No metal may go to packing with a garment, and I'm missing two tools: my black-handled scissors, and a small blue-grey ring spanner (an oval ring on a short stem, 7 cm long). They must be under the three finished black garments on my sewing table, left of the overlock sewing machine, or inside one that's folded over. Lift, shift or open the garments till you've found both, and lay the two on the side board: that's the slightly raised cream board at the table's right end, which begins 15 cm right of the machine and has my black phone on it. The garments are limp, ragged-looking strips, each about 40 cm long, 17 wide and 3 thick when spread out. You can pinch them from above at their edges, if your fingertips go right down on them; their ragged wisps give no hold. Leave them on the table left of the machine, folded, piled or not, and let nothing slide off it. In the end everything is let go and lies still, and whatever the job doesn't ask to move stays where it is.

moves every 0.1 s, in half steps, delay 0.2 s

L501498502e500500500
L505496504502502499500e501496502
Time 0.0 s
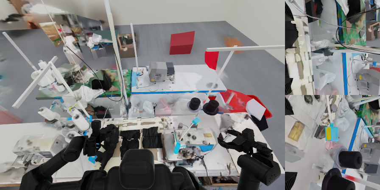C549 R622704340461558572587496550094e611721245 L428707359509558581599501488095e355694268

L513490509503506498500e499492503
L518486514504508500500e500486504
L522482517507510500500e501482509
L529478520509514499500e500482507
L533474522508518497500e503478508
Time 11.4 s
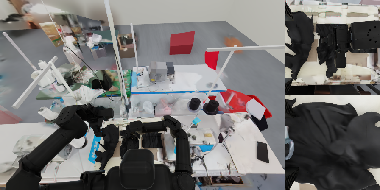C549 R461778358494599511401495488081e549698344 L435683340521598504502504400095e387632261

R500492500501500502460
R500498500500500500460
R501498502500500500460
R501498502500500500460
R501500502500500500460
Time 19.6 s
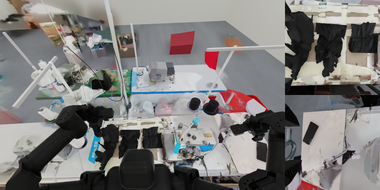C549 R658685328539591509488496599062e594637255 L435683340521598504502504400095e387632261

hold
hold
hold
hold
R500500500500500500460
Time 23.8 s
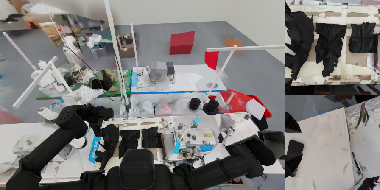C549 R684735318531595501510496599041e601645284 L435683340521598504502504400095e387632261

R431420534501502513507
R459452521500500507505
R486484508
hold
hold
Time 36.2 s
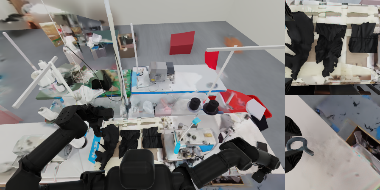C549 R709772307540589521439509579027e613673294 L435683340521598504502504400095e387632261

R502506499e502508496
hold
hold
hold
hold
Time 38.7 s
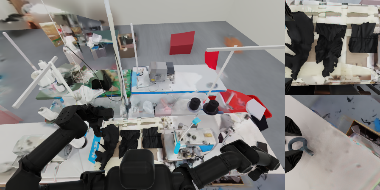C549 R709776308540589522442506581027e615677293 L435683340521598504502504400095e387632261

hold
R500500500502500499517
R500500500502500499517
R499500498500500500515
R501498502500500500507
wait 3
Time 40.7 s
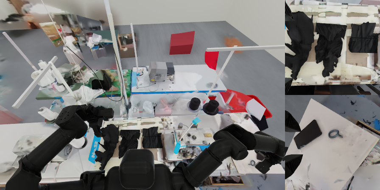C549 R693728313539590521443506582042e595647302 L435683340521598504502504400095e387632261

R424418536496516517500
R418426539495518518500
R416428543496516517500
R416430543496516517500
R416430543495516518500
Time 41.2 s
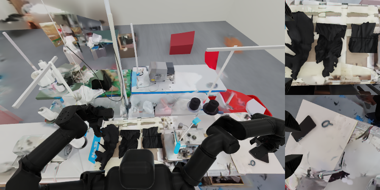C549 R671707322526596512456501590042e586643308 L435683340521598504502504400095e387632261

R417432545495516518500
R416434543499512513500
R446460522495510508500e475552573
R466476514496508505500e482536547
R484490508496506500500e490520525
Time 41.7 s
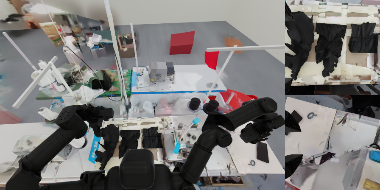C549 R655695329516598509464498593042e585648314 L435683340521598504502504400095e387632261

hold
hold
hold
hold
L498508504500504504500e502498503
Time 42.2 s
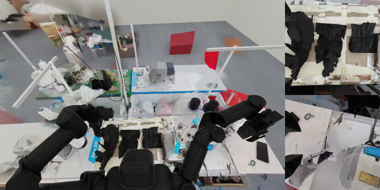C549 R653693330516599506466500594042e583651319 L435683340521598504502504400095e387632262

L489526516503512512500e501498513
L479552530506522520500e499500524
L473576536504534526500e498502534
L471594532503544531500e498504542
L471610525501554532500e496506547
L479620511496560531500e496508550
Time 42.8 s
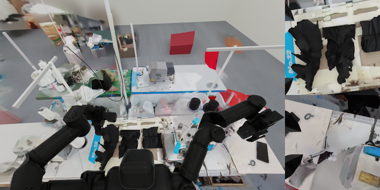C549 R653693330516599506466499594042e583651319 L430696348503600508477508403095e387633268

L484624493489564528500e497510552
L489620474486566523500e498512549
L492610460482560516500e496512543
L493594455481552512500e497512537
L493572459485540510500e497510530
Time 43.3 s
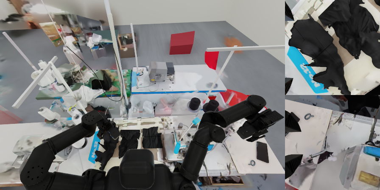C549 R653693330516599506466499594042e583651319 L425725346484598506428492432095e386634278

L495544470489524505500e500506519
L499520484494510501500e501502509
L500506496
hold
hold
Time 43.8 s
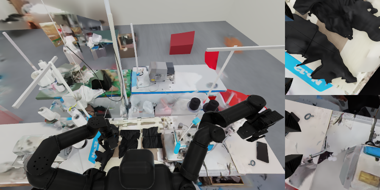C549 R653693330516599506466499594042e583651319 L425735341481598502416484448095e386636284

hold
L500508504500504500500e503500508
L505532516500516496500e506504525
L511562521496530490500e508512547
L510590512490540488500e511520566
L505610490480548484500e513528577
L497618462472550485500e515536580
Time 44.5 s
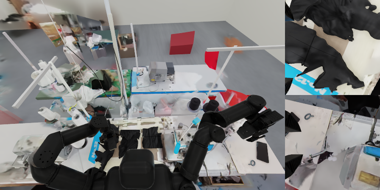C549 R653693330516599506466499594042e583651319 L427746344487599504406489467095e388638291

L485612434465544486500e514542579
L478594419463538486500e514542567
L474568424466528491500e511536552
L480540449478516495500e507526533
L492518479492504498500e501512513
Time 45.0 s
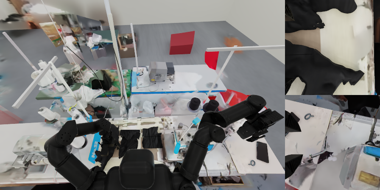C549 R653693330516599506466499594042e583651319 L424770329498598480400499506095e391646307

L495504496
hold
hold
hold
L500504500500500500460
L501508497500500500460
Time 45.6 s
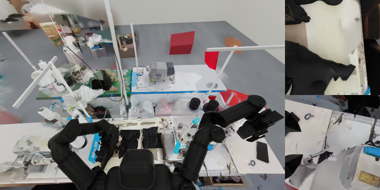C549 R653693330516599506466499594042e583651319 L423772327498597476400500509095e391649310

L501510497500500500460
L500510496498500501474
L500510496500500500490
L499510498
L500510496
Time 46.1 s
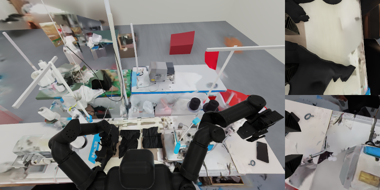C549 R653693330516599506466499594042e583651319 L423774326498597476400500508050e391649311

L500512496
L500512496
L500500500
L500500500
hold
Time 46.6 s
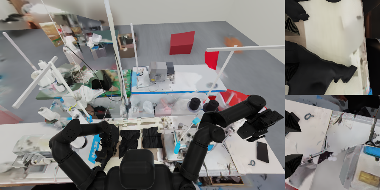C549 R653693330516599506466499594042e583651319 L423775326498597477400500508050e391650311

hold
hold
L500502500500500500460
L500502500500500500460
L502502499500500500460
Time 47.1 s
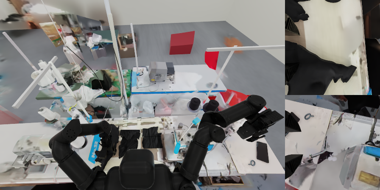C549 R653693330516599506466499594042e583651319 L423775327498597476400500508042e391650311

L502502499500500500475
L502502499500500500484
L502502499500500500484
L502502499500500500485
hold
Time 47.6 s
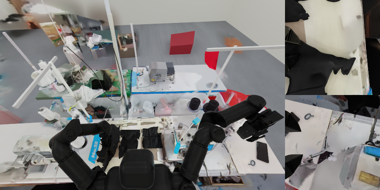C549 R653693330516599506466499594042e583651319 L423775327497597477400499509016e391650311

hold
L502500499
hold
L500500500
hold
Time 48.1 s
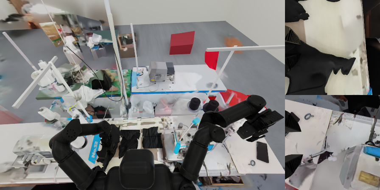C549 R653693330516599506466499594042e583651319 L423775327497597477400499509016e391650311

L500498500
L500496500
hold
hold
hold
hold
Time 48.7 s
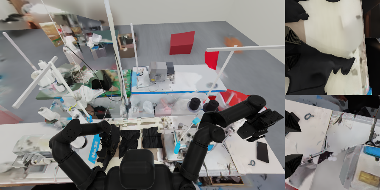C549 R653693330516599506466499594042e583651319 L423775326497597477400499509016e391650311

hold
hold
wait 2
L499472503
L501446506
L502420525
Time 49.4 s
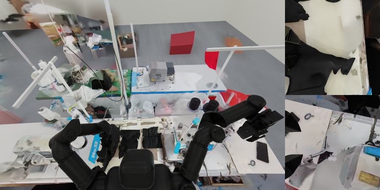C549 R653693330516599506466499594042e583651319 L423772326498597476400500508016e392647309

L501408539
L504402552
L505400553
L506400555
L506402558
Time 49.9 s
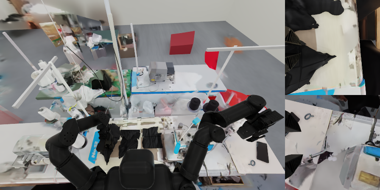C549 R653693330516599506466499594042e583651319 L424751334498597475400500508014e397640305

L506406562507500500490
L508408566510500501490
L510410569514498500490
L511412574519498500490
L509414575519498500490e519498507
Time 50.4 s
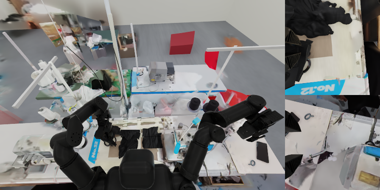C549 R653693330516599506466499594042e583651319 L426725350499598482400500507013e407636306

L509416575517498501490e518504517
L512420575516498499490
L512420575518498498490
L504452547512498500490
L501488513
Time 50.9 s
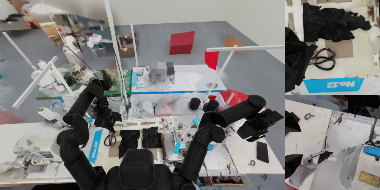C549 R653693330516599506466499594042e583651319 L429706367499600496400499506013e412636309

hold
hold
hold
hold
hold
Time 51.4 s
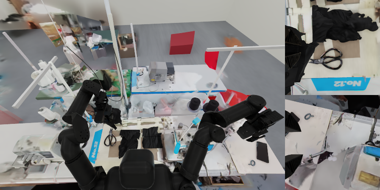C549 R653693330516599506466499594042e583651319 L429704369500600497400500505013e411637310

hold
hold
hold
hold
hold
